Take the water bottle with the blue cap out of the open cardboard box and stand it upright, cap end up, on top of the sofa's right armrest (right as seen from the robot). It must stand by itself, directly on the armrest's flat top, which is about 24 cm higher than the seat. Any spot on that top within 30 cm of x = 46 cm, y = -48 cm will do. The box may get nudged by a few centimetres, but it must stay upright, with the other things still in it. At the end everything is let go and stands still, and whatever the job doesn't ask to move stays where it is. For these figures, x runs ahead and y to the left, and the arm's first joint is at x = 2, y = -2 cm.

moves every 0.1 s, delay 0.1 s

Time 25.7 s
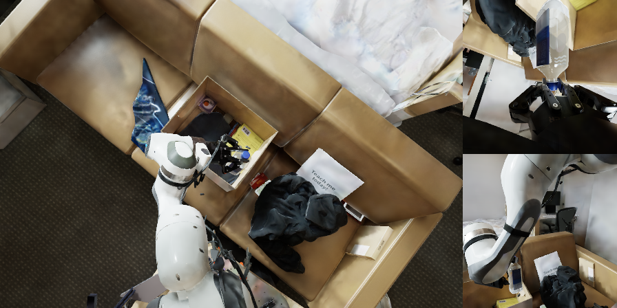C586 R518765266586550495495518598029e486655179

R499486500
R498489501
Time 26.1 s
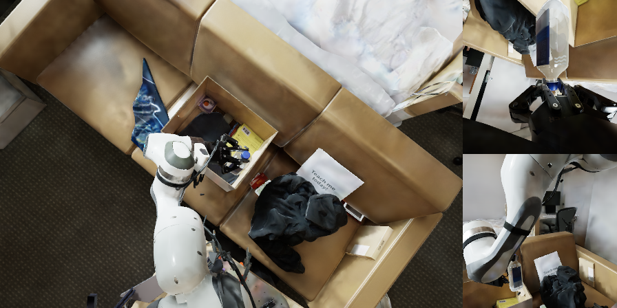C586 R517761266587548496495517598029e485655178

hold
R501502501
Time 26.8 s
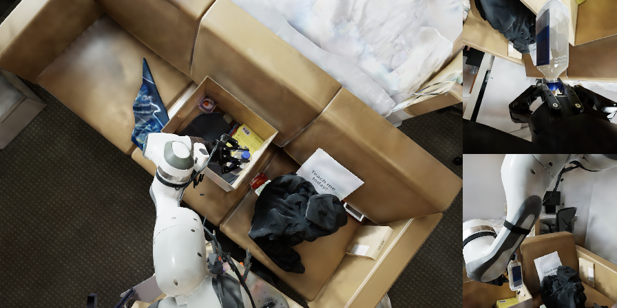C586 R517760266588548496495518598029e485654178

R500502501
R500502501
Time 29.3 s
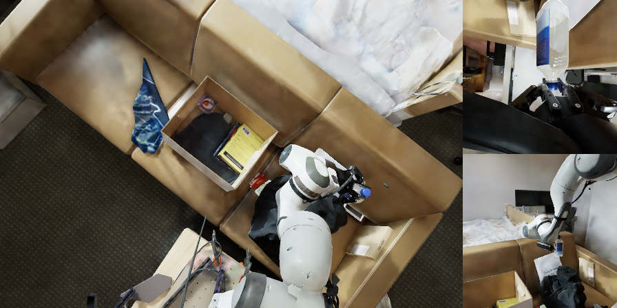C586 R628762227586532461539507592029e533656177

R568513417506510498490e542498472
R563514409506510498490e541498468
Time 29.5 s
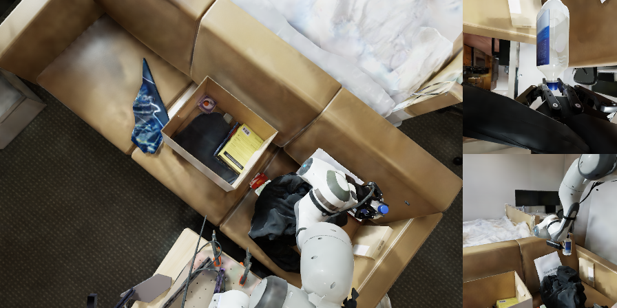C586 R644764209584531455546505589029e541656173

R555513405506510498490e537497464
R552514394505511497490e538498460
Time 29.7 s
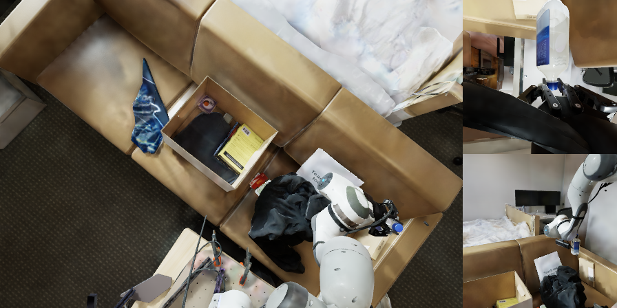C586 R653765196582530451551504586029e547656168

R547516388505511498490e537498456
R537516394506510499490e532498457
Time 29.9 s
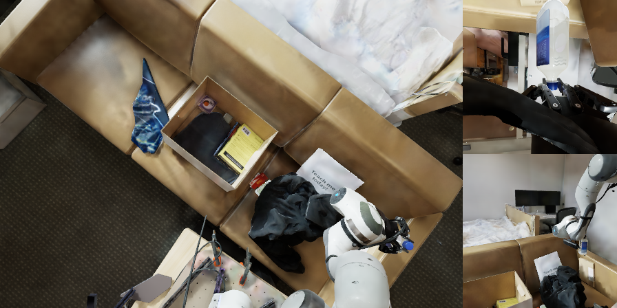C586 R663767177579529445556503583029e553656162

R525515412506508499490e524497462
R513512436506506499490e516497470
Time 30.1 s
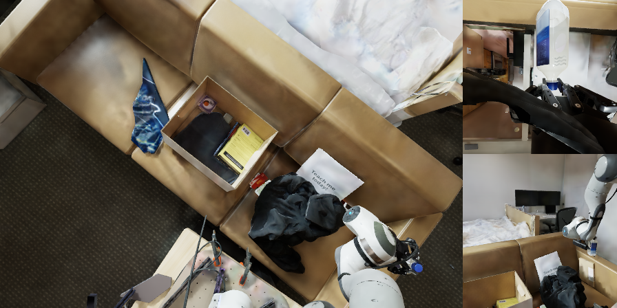C586 R669769160575529441561502579029e558657156

R504508463505503499490e508497481
R497506487504501499490e503497490
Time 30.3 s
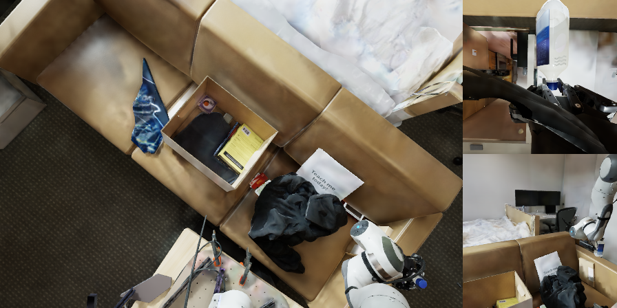C586 R671770150574530439563501577029e560657152

R494504501504500499490
R494503507504499499490
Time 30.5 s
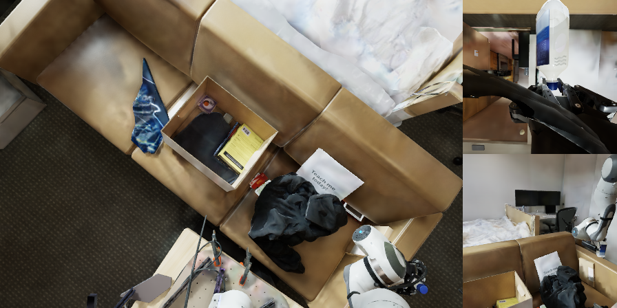C586 R671771149573530439564501577029e561657151

R494502506504499499490
R495501503503500499490
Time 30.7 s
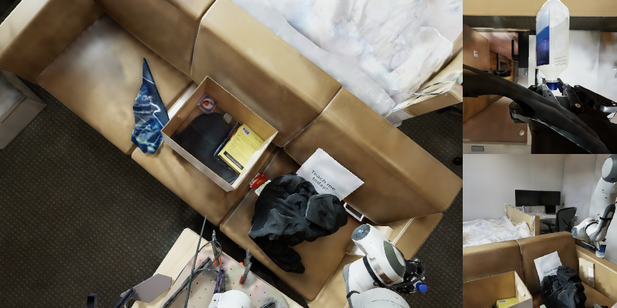C586 R671771150574531440563501577029e561657151

R495501501503500499490
R496501501
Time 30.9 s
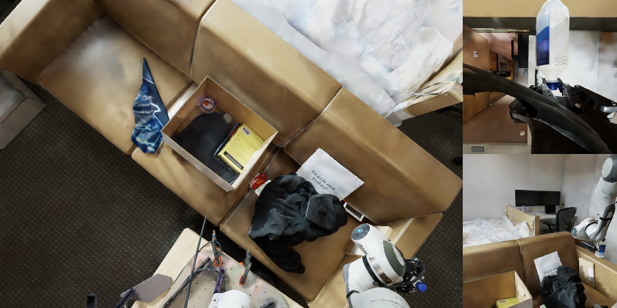C586 R671771151574531440563500577029e561657151

R497500500
R498498500
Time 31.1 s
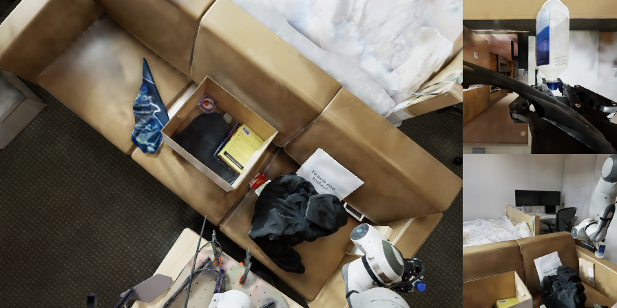C586 R670772151574531440563499577029e561657151

R499497499
R499497500
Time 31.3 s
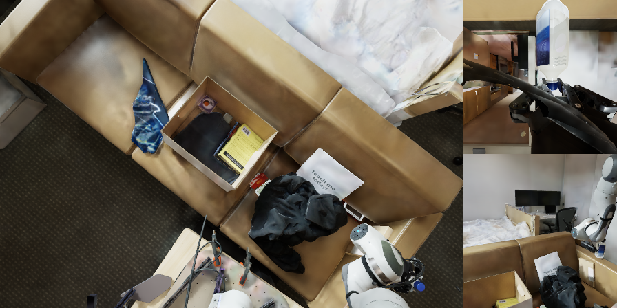C586 R670772151574531440563498577029e561656151

R499497500
hold
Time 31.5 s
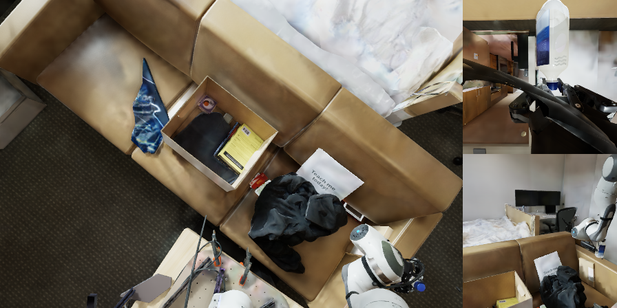C586 R670771151574531440563498577029e560656151

hold
hold
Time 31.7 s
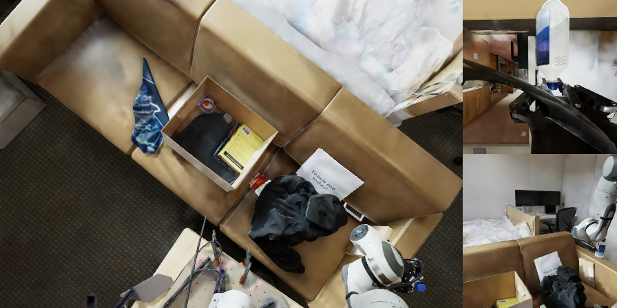C586 R670771151574531440563498577029e560656150

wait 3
R502504499
R503506499
R504506499
R504509498
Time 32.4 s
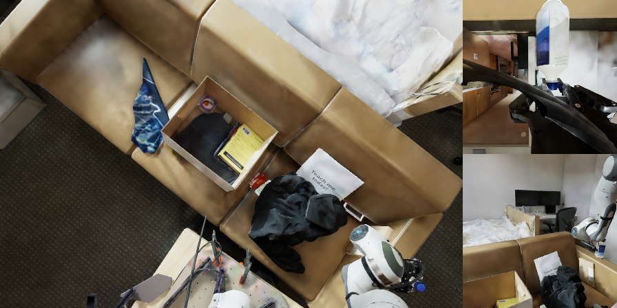C586 R670771151574532441563498578029e560656150

R505511498
R505512499
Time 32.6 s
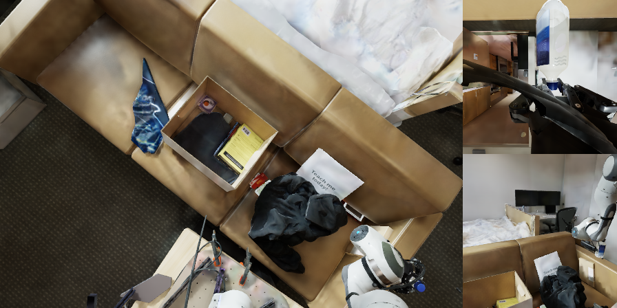C586 R670771150574532441563498578029e560656150

R505513499
R506514500
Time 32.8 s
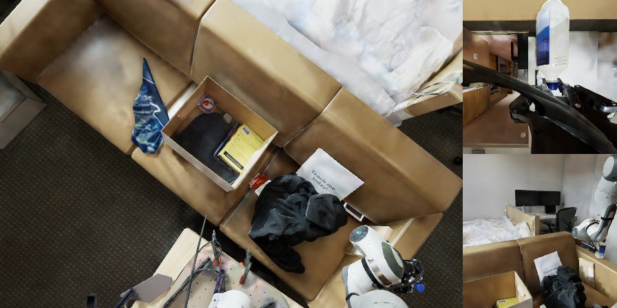C586 R670772150574532441563499578029e561656150

R506513500
R507514501
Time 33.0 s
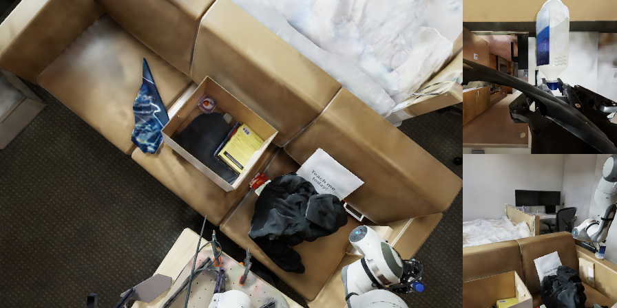C586 R669774150574532441563499578029e561657150

R508514501
R508513502e511512499
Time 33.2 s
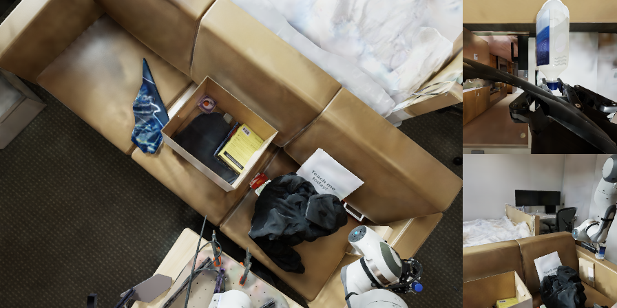C586 R669775150574532441563499578029e561657151

R509513502e512513499
R509514501
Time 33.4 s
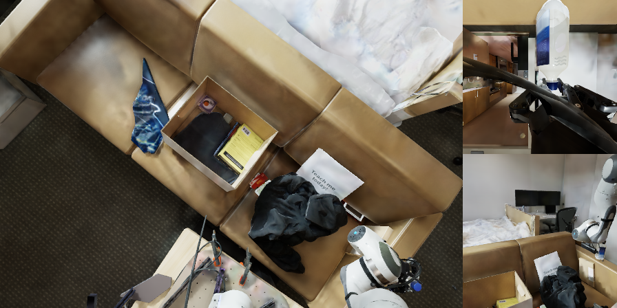C586 R669776150574533441562499578029e562658150

R508511501
R508512501
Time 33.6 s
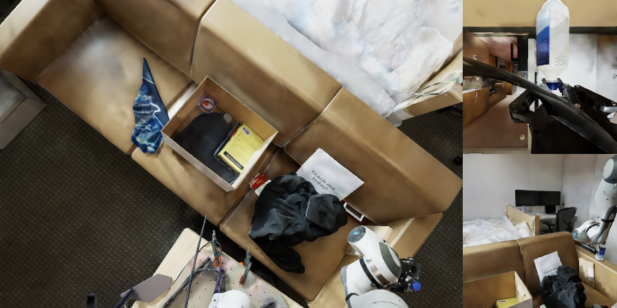C586 R669777149574533441562499578029e563658150

R507513502
R507513502
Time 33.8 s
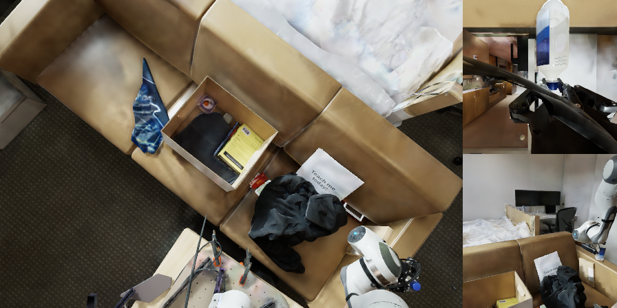C586 R670777149574533441562499578029e563658150

R507516502
R507519502
R507520502
R500500500500500500490
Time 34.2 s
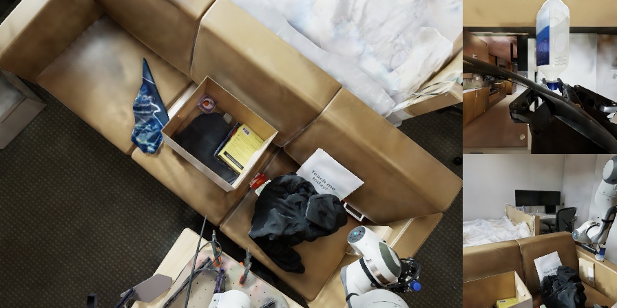C586 R670777149574532441562499578029e563659150

R500500500
hold
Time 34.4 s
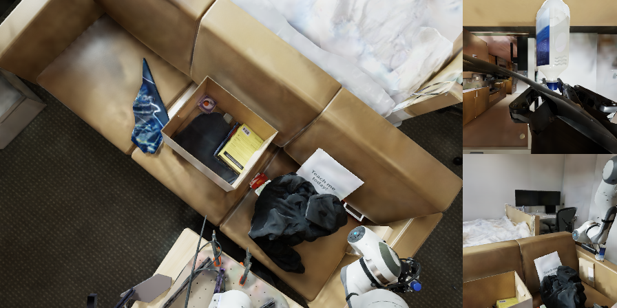C586 R670777149574532441562499578029e563659150

hold
R500500500500500500530
R500500500500500500530
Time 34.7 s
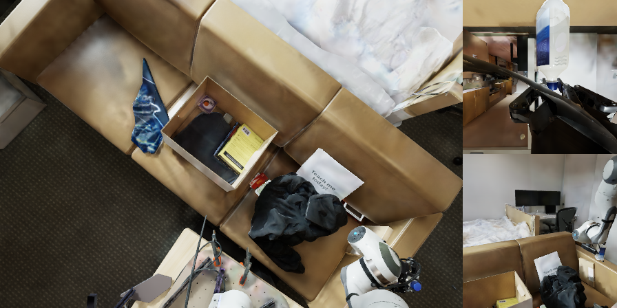C586 R670777149574533441562499578029e563659149

R500500500500500500530
R499501500500500500522
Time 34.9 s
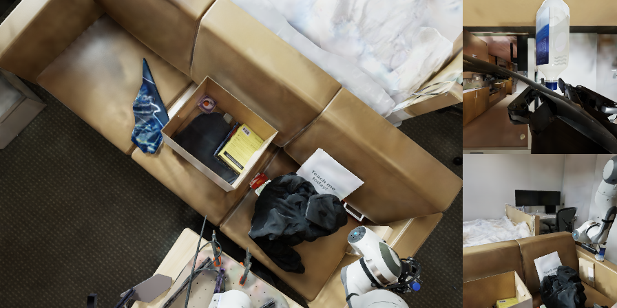C586 R670777149574532441562499578045e563658149

R499501500500500500514
R499502500500500500506
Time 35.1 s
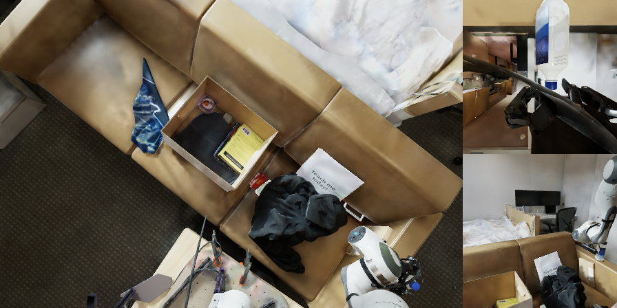C586 R670777149574533442562499578059e563658149

hold
hold
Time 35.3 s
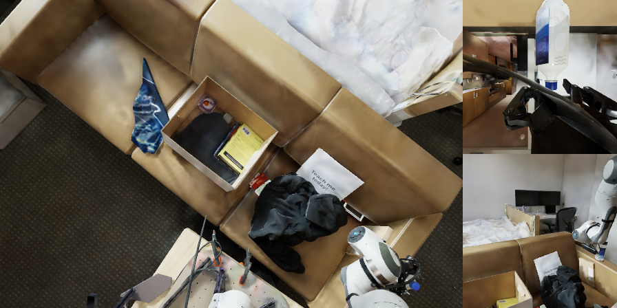C586 R670777149574533442562499578059e563658149

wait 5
R491493507500500500517
R481486515500500500517
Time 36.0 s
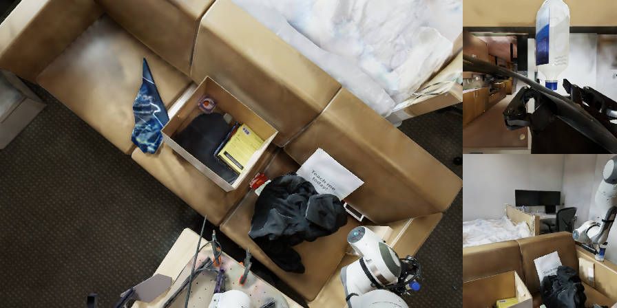C586 R670777150574533442562499578062e563658149

R468469524500500500523
R458453530499501500514
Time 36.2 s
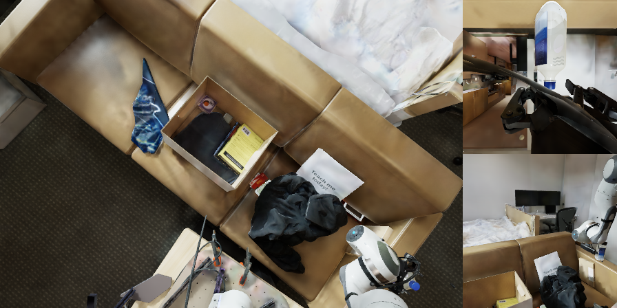C586 R667776153575534443561498579078e561656149

R464457521498502499506
R474467511497502500500
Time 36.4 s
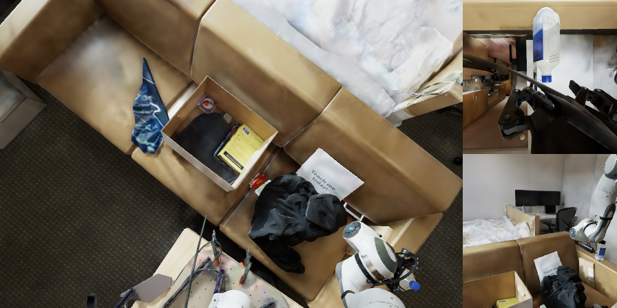C586 R662770159575534444561496579084e557653150

R485482499496502501500
R492492492496502502500
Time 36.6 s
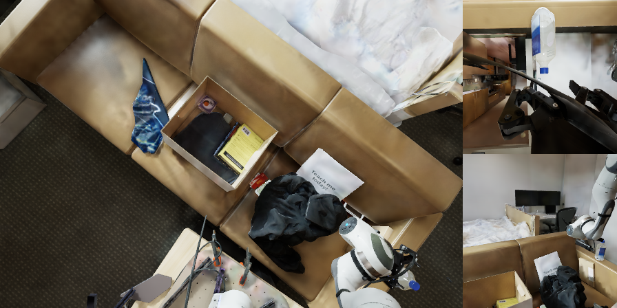C586 R660766160576533444561495579084e554650149

R495497492496502502500
R496497493496502502500
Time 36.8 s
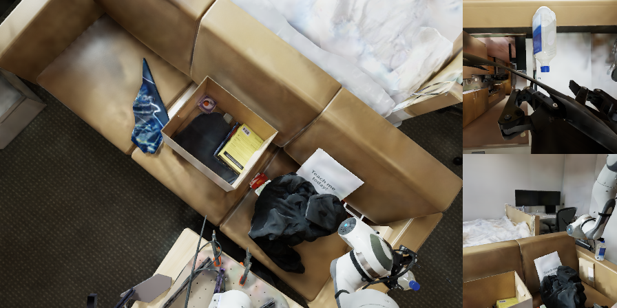C586 R659766160576533444561497579084e554649149

R498497495497502501500
R499497498
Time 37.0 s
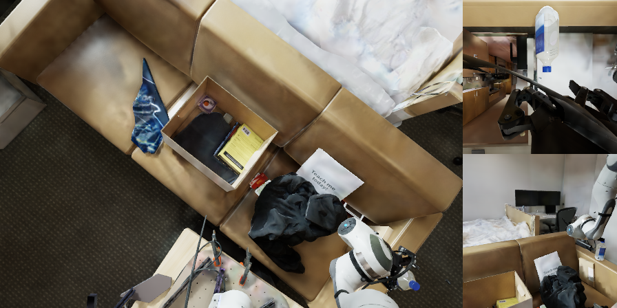C586 R658766158575533442562498579084e554649149

R500497500
R500498502
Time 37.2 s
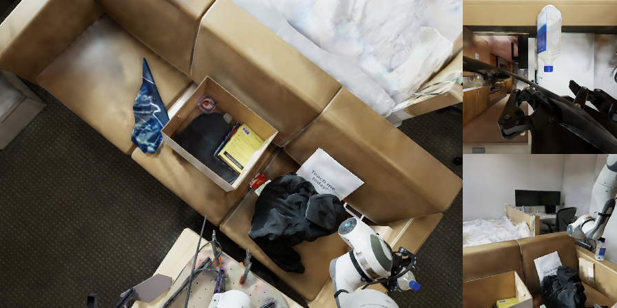C586 R658766158574533441562499578084e554649149

R501498502
R501499502
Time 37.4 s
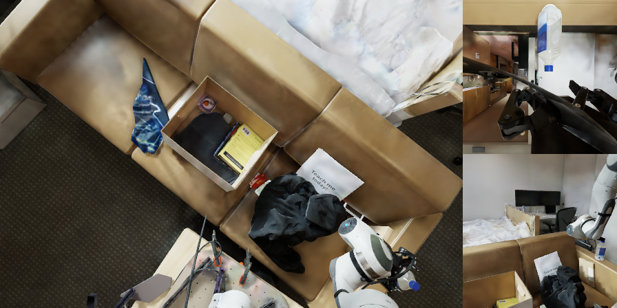C586 R658765158574532441562499578084e553649149

hold
hold
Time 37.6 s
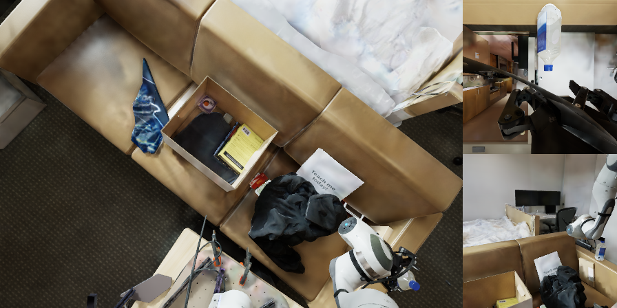C586 R658765158574532441562499578084e553649150

hold
hold
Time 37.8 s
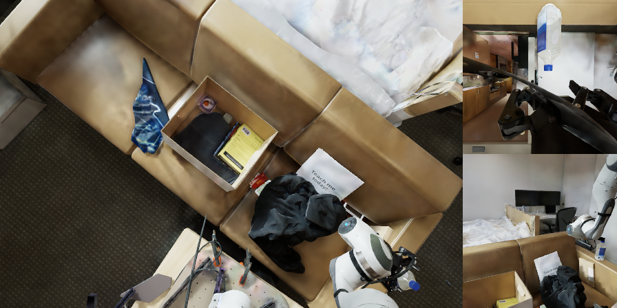C586 R658765158574532441562499578084e553649150

hold
hold
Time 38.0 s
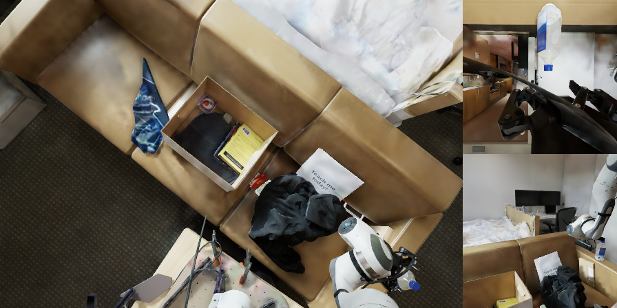C586 R658765158574532441562499578084e553649150

hold
hold
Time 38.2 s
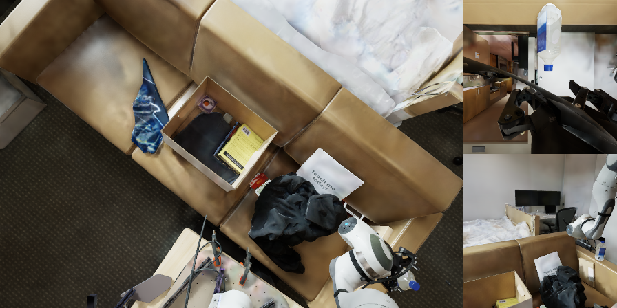C586 R658765158574532441562499578084e553649150

hold
hold
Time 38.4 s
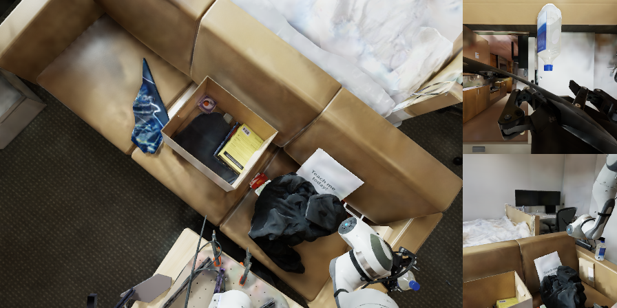C586 R658765158574532441562499578084e553649150

hold
hold
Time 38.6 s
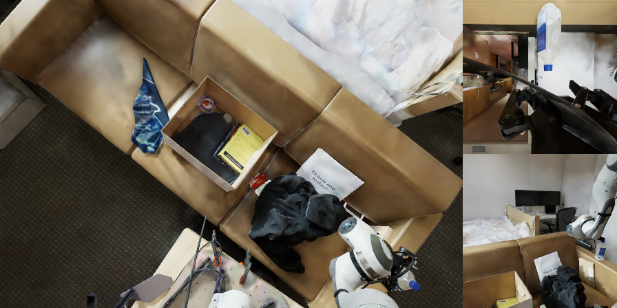C586 R658765158574532441562499578084e553649150

hold
hold
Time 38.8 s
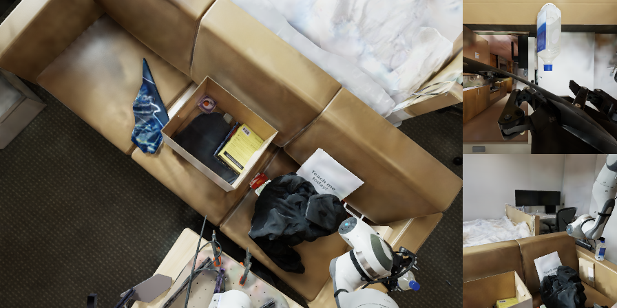C586 R658765158574532441562499578084e553649150

done
